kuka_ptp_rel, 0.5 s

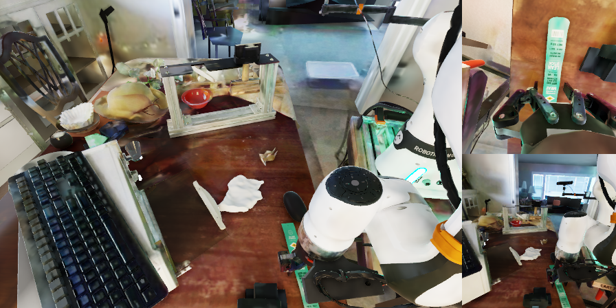R joints 63 33 -1 -147 45 180 84, 228 311 13, 0 0 -100, 92 39 0, 61. Camera 335 553 610, 21 -68 -70, -95 -30 0

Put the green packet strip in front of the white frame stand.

PTP_REL {A1 1.46, A2 0.10, A3 -1.21, A4 0.23, A5 0.09, A6 -0.57, A7 0.76}
GRIP(7.7)
